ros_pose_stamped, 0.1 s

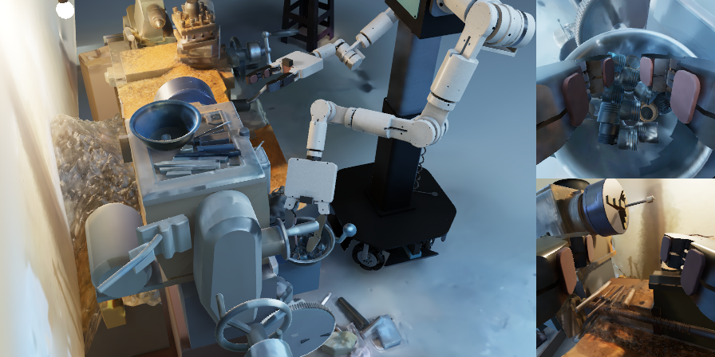R 553 -168 886, 90 43 3, 43 -88 -21, 101. L 617 531 720, 31 59 -74, 84 -54 -7, 46. Base. Head 0 35. Camera 1114 1806 2258, -21 -71 -67, -96 29 0
right_pose: {position: {x: 0.5531, y: -0.1677, z: 0.8862}, orientation: {x: -0.691, y: -0.081, z: -0.680, w: 0.233}}
right_gripper: {position: 0.1010}
left_pose: {position: {x: 0.6169, y: 0.5307, z: 0.7196}, orientation: {x: -0.825, y: -0.436, z: -0.298, w: 0.202}}
left_gripper: {position: 0.0456}
base: {forward: 0.0000, left: 0.0000, turn_left: 0.000}
head: {pan: 0.000, tilt: 0.610}

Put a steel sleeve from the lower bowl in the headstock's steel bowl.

left_pose: {position: {x: 0.6169, y: 0.5306, z: 0.7196}, orientation: {x: -0.824, y: -0.437, z: -0.298, w: 0.202}}
left_gripper: {position: 0.0471}
base: {forward: -0.0002, left: 0.0003, turn_left: -0.001}
head: {pan: 0.000, tilt: 0.609}
